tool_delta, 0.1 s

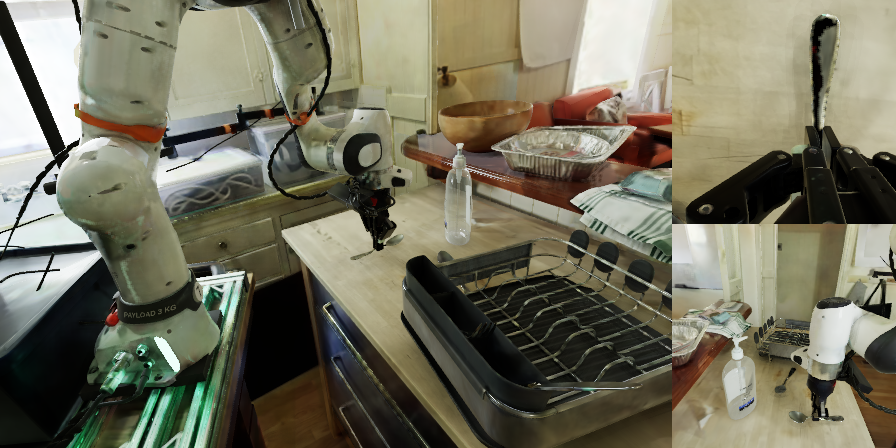R 57 468 826, -2 100 0, -50 -1 87, 8. Camera 509, -5 43 90, 99 11 0

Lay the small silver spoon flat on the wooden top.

R509507512502498506492
